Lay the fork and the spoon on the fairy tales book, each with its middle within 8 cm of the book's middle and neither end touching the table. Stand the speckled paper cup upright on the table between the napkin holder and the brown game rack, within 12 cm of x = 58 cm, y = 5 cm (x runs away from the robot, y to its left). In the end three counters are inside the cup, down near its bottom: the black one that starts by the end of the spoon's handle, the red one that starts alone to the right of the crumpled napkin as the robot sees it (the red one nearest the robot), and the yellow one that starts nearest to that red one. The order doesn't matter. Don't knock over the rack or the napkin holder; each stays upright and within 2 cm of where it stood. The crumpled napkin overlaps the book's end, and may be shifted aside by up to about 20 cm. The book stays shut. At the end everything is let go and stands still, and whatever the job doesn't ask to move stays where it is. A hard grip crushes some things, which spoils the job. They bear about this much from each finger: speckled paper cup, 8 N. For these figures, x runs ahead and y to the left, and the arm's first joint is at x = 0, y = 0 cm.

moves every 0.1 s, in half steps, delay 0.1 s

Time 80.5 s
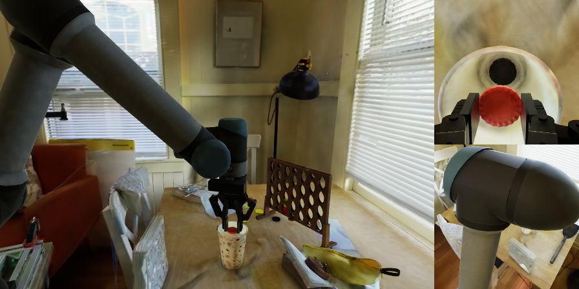C512 R507599416499600499404500529029

R499512503
R498506501500500500514
R499502503500500500506
R499480503501500502506
R501458502501500502506
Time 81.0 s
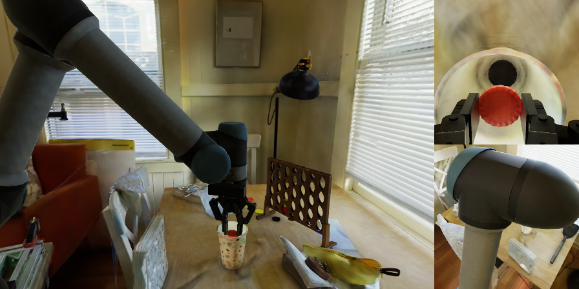C512 R506601416499600499404500529030

R502414508500500500505
R505374515
R519384567
R530408616
R543442663
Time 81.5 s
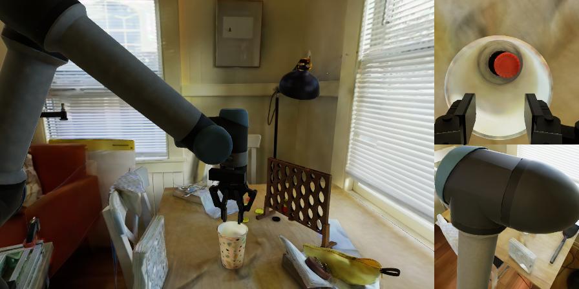C512 R507591419499600499404499529035

R548468692
R552488710
R554498716
R551522715
R550544711
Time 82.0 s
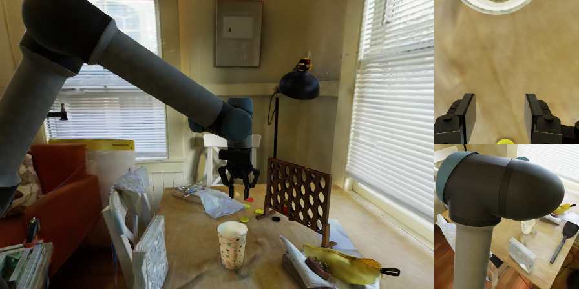C512 R514586446499600499404499529035

R543588683500498500510
R537624658500498500510
R527642619500498500510
R520648588502500499510
R514626557
